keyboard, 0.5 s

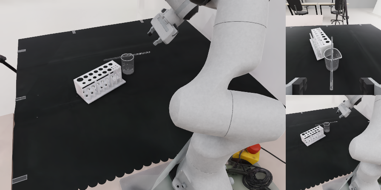R 59 557 970, -71 68 -19, -27 -1 96, 77. Camera 742, 1 71 71, 100 -2 0

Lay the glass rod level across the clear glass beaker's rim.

> f1 s1
